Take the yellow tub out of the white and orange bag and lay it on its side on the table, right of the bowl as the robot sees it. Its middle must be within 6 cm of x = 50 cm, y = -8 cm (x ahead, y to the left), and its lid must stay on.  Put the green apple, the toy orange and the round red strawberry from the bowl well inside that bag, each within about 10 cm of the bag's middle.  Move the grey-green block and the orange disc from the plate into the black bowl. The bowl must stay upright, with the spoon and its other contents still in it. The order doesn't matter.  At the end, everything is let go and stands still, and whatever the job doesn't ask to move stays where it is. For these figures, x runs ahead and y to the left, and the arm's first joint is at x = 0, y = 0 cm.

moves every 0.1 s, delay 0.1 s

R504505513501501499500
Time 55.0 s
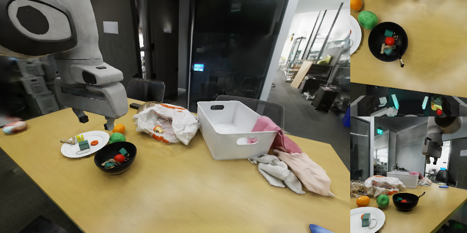C526 R448545329497600500592503462078e408459223

R508509525502503499500
R511514538502504498500
R513519546501506498500
R513523550500506498500
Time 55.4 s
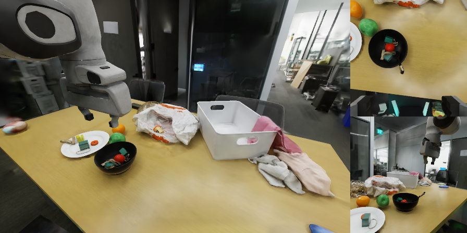C526 R450546334499600504592503460078e410457227

R514524553500506499500
R514524553500506499500
R515523552501506498500
R515522552501506498500
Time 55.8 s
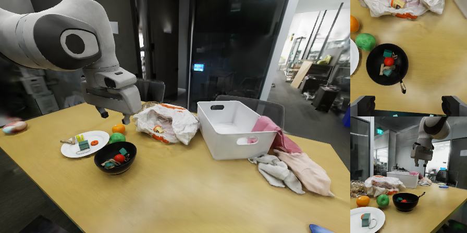C526 R454551348501600507589502455078e415453242

R515522551501506498500
R516522550501506497500
R517522550501506497500
R518523550501506497500
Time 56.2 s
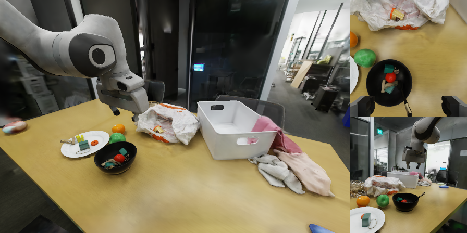C526 R457556362503599510587502450078e420452257

R518523550502506497500
R519523550502506497500
R519523551502506496500
R518522550502506496500
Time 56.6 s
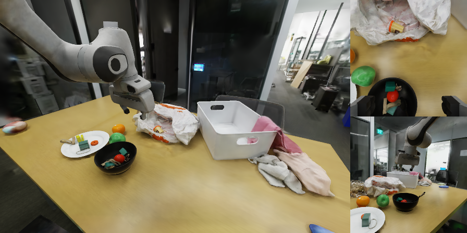C526 R461560375506599513584502446078e425454271

R518523551502506497500
R517523551502505497500
R517523551502505497500
R516523552503505497500
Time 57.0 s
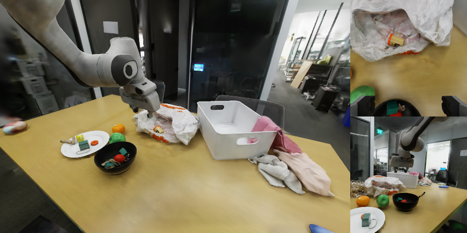C526 R466565388510598515581501441078e430458283

R515523553503506497500
R515523552503506497500
R516523551503506496500
R516521547502505496500
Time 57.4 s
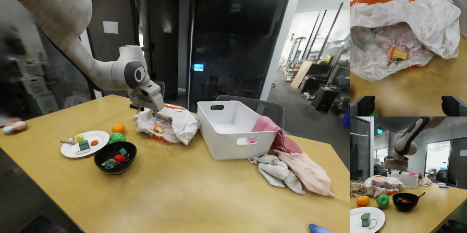C526 R470570402513598518578501437078e434464294

R514520542502504497500
R512517536502503497500
R510514528502503497500
R509511523501503497500
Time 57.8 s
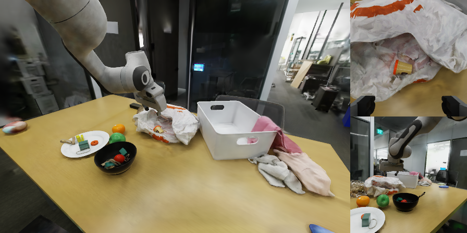C526 R473574412515597520575501434078e436470303

R508510519501503497500
R507509517501502498500
R506509515
R506509514
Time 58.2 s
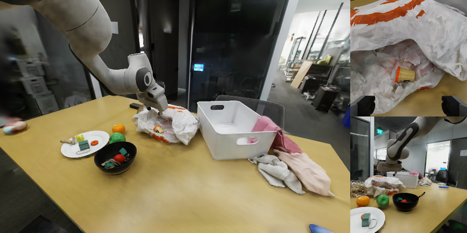C526 R474576417517596521574502433078e437474307

R506509514500502498500
R506509514500502498500
R505508511
R504507508
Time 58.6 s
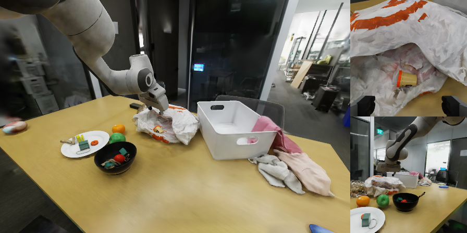C526 R475577420517596521574502432078e437476309

R503506505
R503505503
R502505502
R501504502
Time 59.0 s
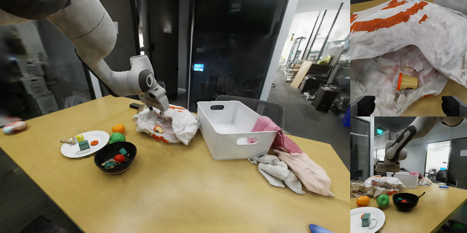C526 R476578421518596521573501432078e438477310

R501502501
hold
hold
hold
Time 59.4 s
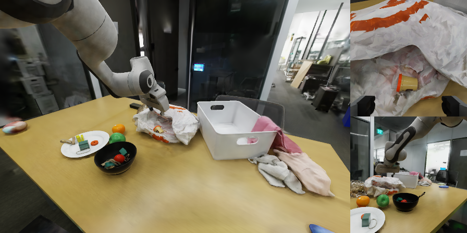C526 R476579422519596521573501432078e438478311

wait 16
R500514502501500499500
R501528505503499498500
R501529506503500498500
R502539510504499497500
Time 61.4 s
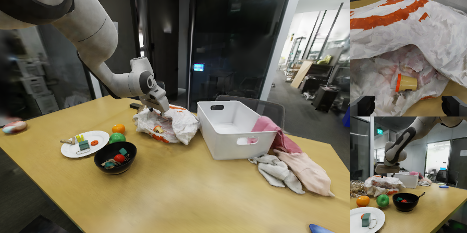C526 R476581422519596521573500432078e438479312

R503546513505499497500
R504545515505499497500
R505543516505499497500
R507538517504499498500
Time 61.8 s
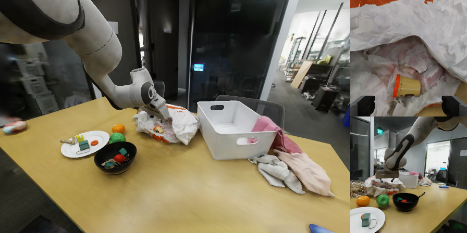C526 R476592422521595523574500432078e438484316

R508533518504500498500
R509531519503500498500
R510529518503500498500
R509527518503500499500
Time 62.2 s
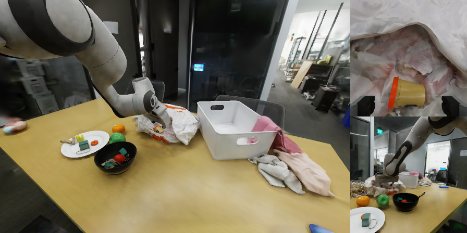C526 R478601424522595523574499433078e439490320

R508524517503500499500
R507521514504500499500
R506518512504500499500
R506517510504500499500
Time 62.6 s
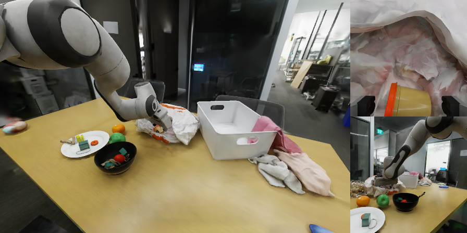C526 R479606426522595523574499433078e440495323

R504513506503500499500
R502509503503500499500
R501507501503500499500
R500505501503500499500
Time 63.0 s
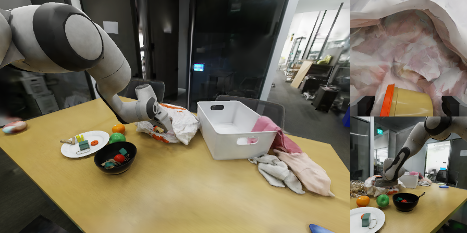C526 R479609426523595524574499433078e440497324

R500505501
R500505501
R500505501
R500505501
R500505501
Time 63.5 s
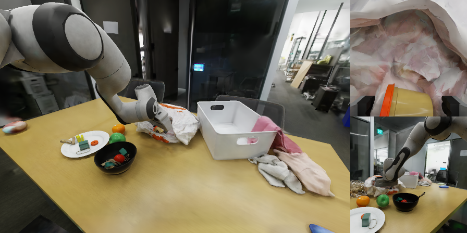C526 R479609426523594524574499433078e440497324

R500505501
R500504501
R501503501
hold
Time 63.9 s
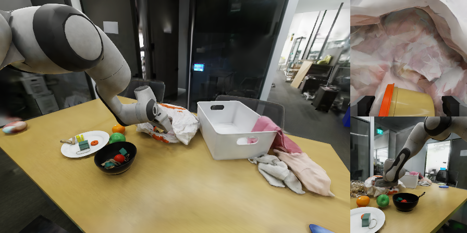C526 R479610426523594526574500433078e440497324

hold
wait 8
R500499501500500500495
R500500501500500500495
R500500501500500501495
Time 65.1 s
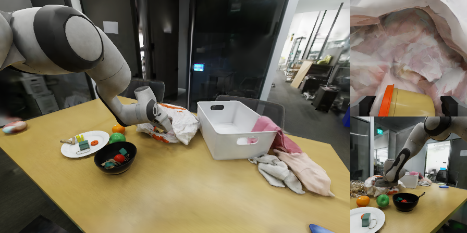C526 R479610426523594526574500433072e440497324

R500500500500500501495
R500501500500500501495
R500501500500500501495
R500501500500500501495
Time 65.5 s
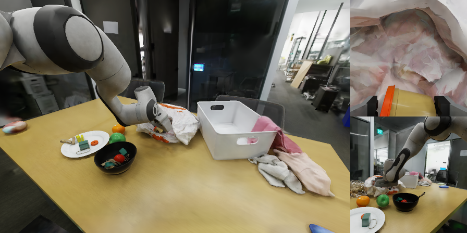C526 R479610426523594526574500433062e440497324

R500501500500500501495
R499501500500500501495
R499501500499500500495
R499501500499500500495
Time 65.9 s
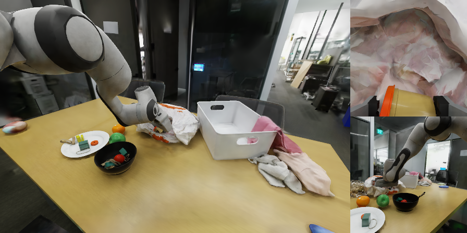C526 R480610426523594526574501432058e440497324

R496490497499499500508
R494480495
R492470491
R490460488
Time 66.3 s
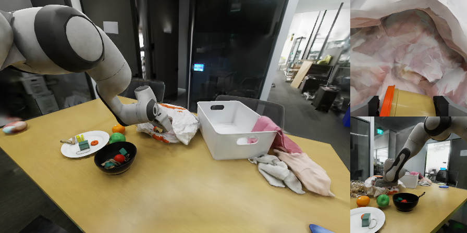C526 R479609427523594527574501433058e440496324

R488448475499502500500
R485440463498504500500
R487448449498506500500
R489458439497507500500
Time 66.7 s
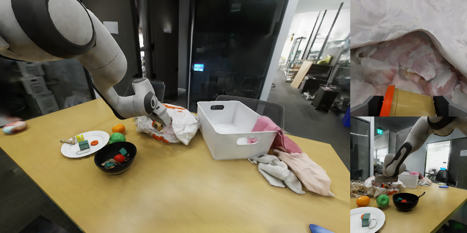C526 R477598425523593528573502432058e438489320

R493470434497507500500
R496483432498507500500
R499491433499506499500
R500496435500506499500
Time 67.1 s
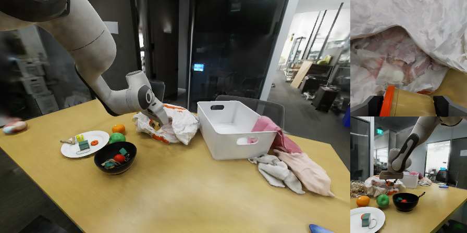C526 R477591411524594524569500427058e435478311

R500498436501506500500
R499497437501506500500
R499496437502505500500
R497493452502504500500
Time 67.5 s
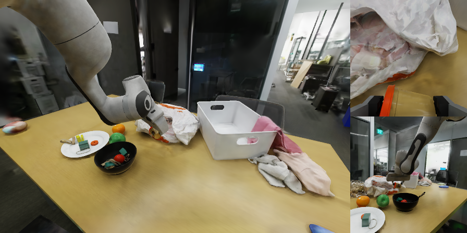C526 R479594396526594522565499424058e434473306

R497492452502504501500
R497493451502504501500
R498494445502505500500
R497493455502504500500
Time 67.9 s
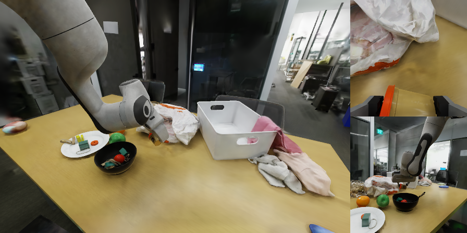C526 R481595384527594521563499422058e433469303

R497496454502505501500
R497498454502505501500
R498500453502505501500
R500509459502505501500
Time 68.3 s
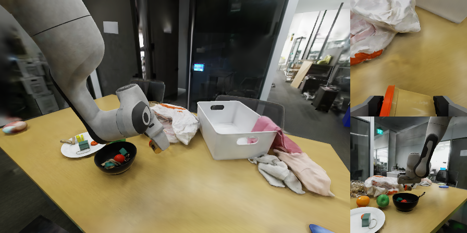C526 R483597373529594519560498420058e432468300

R501515468502505502500
R501518477502505501500
R501515486502504501500
R503516492502503500500
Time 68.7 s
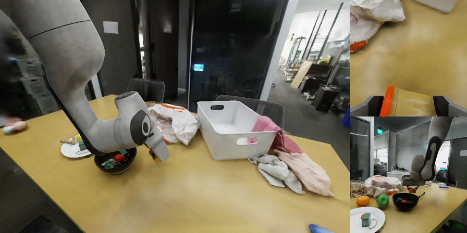C526 R484601365529594518557499418058e432468301

R504515496502503500500
R505514498502503500500
R506510500502503500500
R506509501502502500500
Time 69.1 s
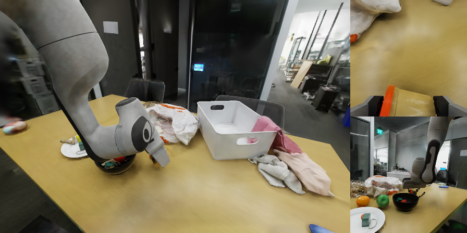C526 R484606364529594518556499417058e433471305

R505508502503502500500
R505508502503502500500
R505509502502502500500
R505509501502502500500
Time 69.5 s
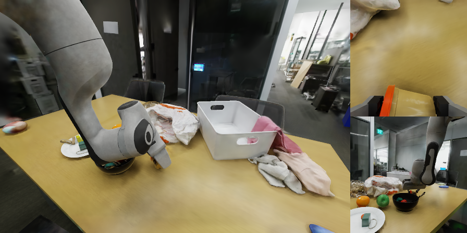C526 R485608364529594518556499417058e433473307

R504506501502502501500
R503504501503502501500
R502501500503503500500
R502500500502502500500
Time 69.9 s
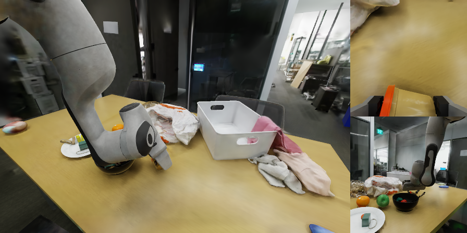C526 R486610365529594518556499417058e434475308

R501500499502502500500
hold
R501500499502502500520
R501500499501502500520
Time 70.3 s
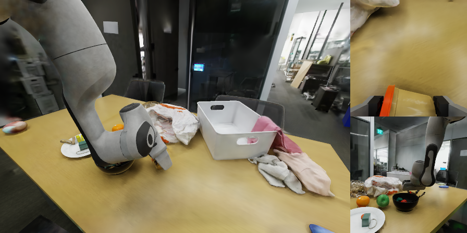C526 R486610365529594519555500417061e435475309

R501500498501501500513
R500500498
R500500498
R499500498
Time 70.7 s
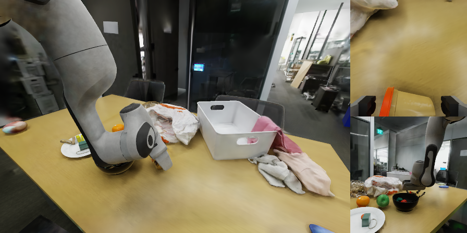C526 R486610365529594520554501416076e435475309

R498500498
R498499498
R494489494
R490479491
R485466489498498501500
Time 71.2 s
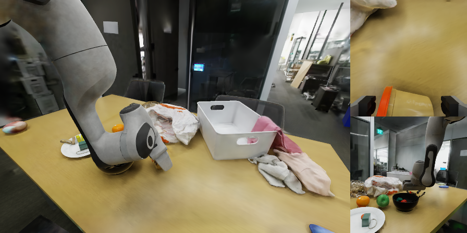C526 R486610364529594520554501416076e434475308

R481455489498496503500
R470448489494489506500
R462446489491483508500
R455454492490480509500
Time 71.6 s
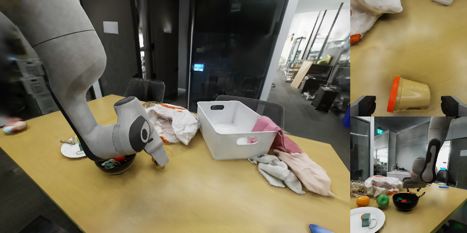C526 R481603363526595518558500419076e432469301

R453463495491480508500
R457475496492482506500
R456485498492483506500
R456490500491483506500
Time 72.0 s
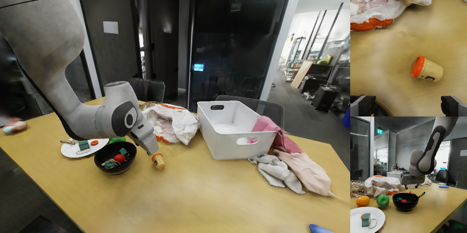C526 R467594364515598515572499430076e432461289

R458491501491484506500
R460489502492484505500
R465486503493485505500
R471485504494486504500
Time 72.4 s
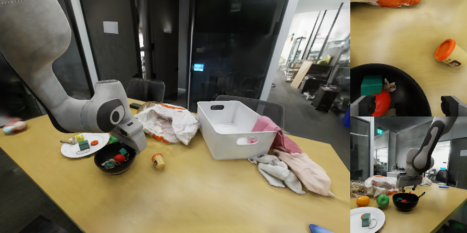C526 R452595365507599509581499441076e430460288

R477485504495488503500
R484486503496490502500
R487487502496492502500
R489487502496493502500
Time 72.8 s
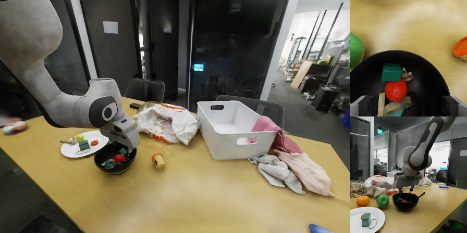C526 R444595366503600506586500449076e428460288

R490487502496493502500
R491487502497494501500
R492487502497494501500
R492487502497494501500
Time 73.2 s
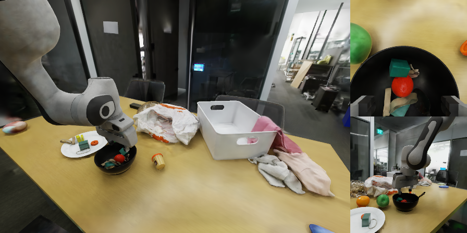C526 R441594367501600504588500453076e427460288

R491487502497494502500
R494487502497495501500
R496488501498496501500
R499488500498496500500
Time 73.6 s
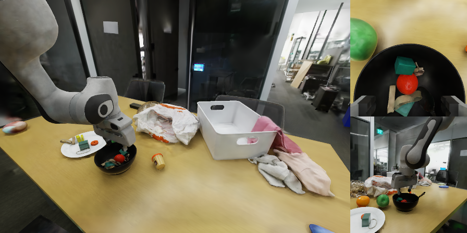C526 R438594367500600502589501455076e427460288

R500488500498496500500
R500488500498497500500
R500488500499497500500
R500489500
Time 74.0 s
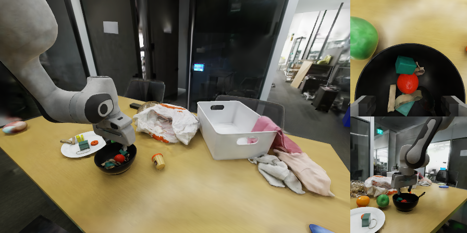C526 R438594367500600501590501456076e427460288

R500491499
R501495498
R502499498
R502502498
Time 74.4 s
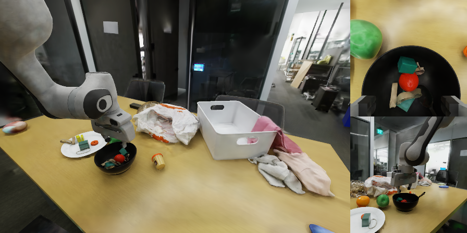C526 R438591368500600501591500458076e426459286

R501503498
R500503498
R499503499
R499503499
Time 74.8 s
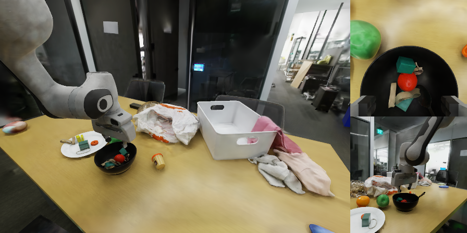C526 R439590367500600501591500458076e427459285

R499502500
hold
hold
hold
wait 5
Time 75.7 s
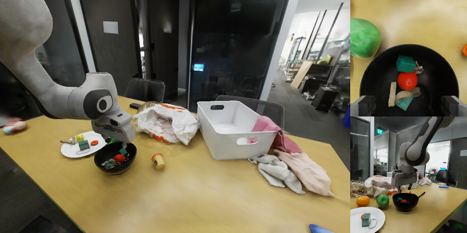C526 R438591367500600501591500458076e427459285

hold
R500512502500501500495
R500523504500502500495
R500531504499502500495
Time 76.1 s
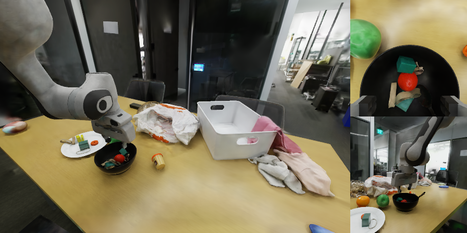C526 R438591367500600502591501458071e427459286

R500535504499502500495
R501534504499502500495
R502530506499501499495
R504522507
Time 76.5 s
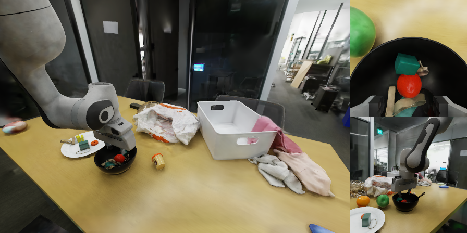C526 R437600366499600501590502457060e429462292

R504518508499501498495
R504515508499500498495
R503514508
R503514507
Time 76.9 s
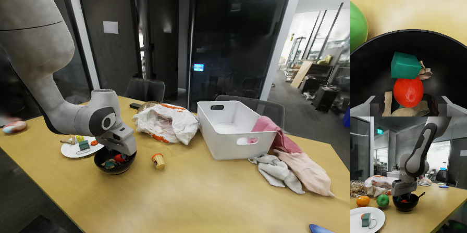C526 R438605366498600501590502456055e430465297

R503511507
R503511506
R503511505
R503511504
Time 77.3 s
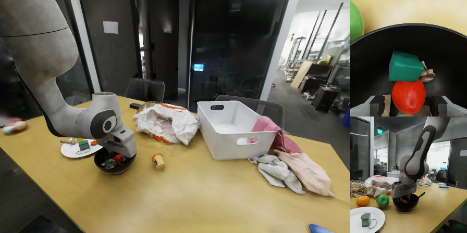C526 R437608366498600501590502457055e430466299

R503510504
R503508504
R503506505
R503504505
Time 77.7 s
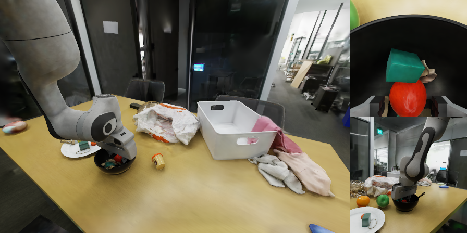C526 R437610366498600501590502457055e431467300

R503503506
R503503506
R502503505
R501503504
